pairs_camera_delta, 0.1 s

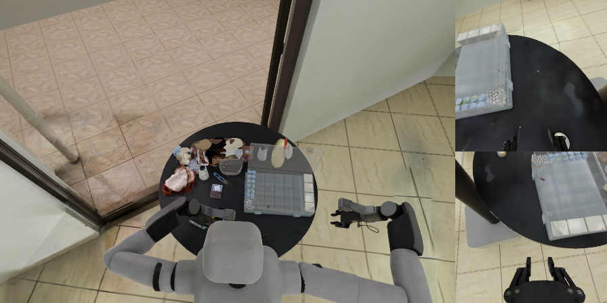R 479 304 1176, -54 31 78, 27 -82 51, 30. L 2 322 1237, 61 37 70, -18 93 -33, 55. Camera 1327, -1 -53 -85

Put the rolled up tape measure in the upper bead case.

R: position x=+0 y=+0 z=+0 rotation rx=+0.0 ry=+0.1 rz=+0.1 grip=-1 | L: position x=-19 y=+19 z=+7 rotation rx=-4.0 ry=-1.4 rz=+0.3 grip=+1
